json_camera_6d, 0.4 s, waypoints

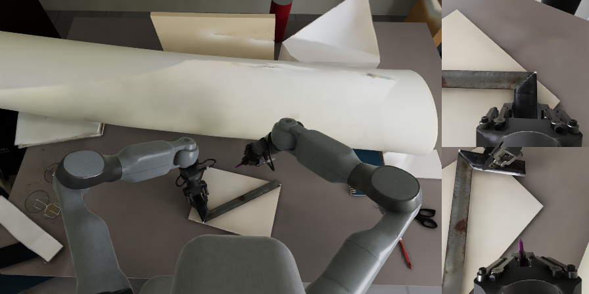R 89 65 1212, -38 36 85, -45 -88 17, 8. L -79 235 1197, 19 78 60, -90 39 -22, 41. Camera 1209, 0 -46 -89
{"right": {"position": [0.089, 0.065, 1.212], "rotation": [-0.805, 0.321, -0.499, -0.453, -0.876, 0.167], "gripper": 0.008}, "left": {"position": [-0.079, 0.235, 1.197], "rotation": [0.404, 0.496, -0.768, -0.896, 0.385, -0.223], "gripper": 0.041}}

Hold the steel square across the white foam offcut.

{"right": {"position": [0.089, 0.065, 1.212], "rotation": [-0.805, 0.322, -0.498, -0.453, -0.876, 0.166], "gripper": 0.000}, "left": {"position": [-0.088, 0.277, 1.174], "rotation": [0.696, 0.283, -0.660, -0.629, 0.683, -0.371], "gripper": 0.000}}
